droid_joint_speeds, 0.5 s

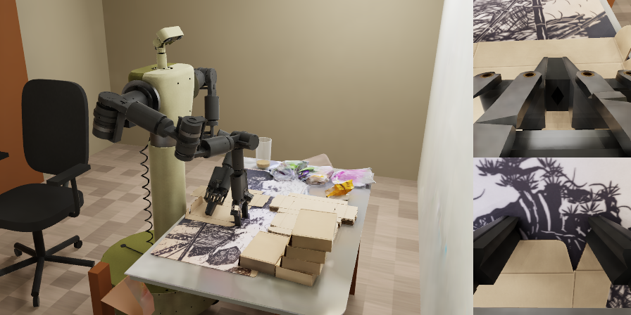R joints -18 84 5 -71 68 86 67, 413 -156 11, 7 -1 -100, -3 -100 0, 61. L joints -96 -105 153 -93 -24 64 32, 272 -155 24, -5 -78 -62, -100 6 1, 0. Camera 953 -1672 864, -33 88 -34, 94 35 0

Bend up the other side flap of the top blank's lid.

[0.05, -0.02, 0.02, -0.05, 0.04, 0.05, 0.02, 0.22, 0.00, 0.00, 0.00, 0.00, 0.00, 0.00, 0.00, 1.00]
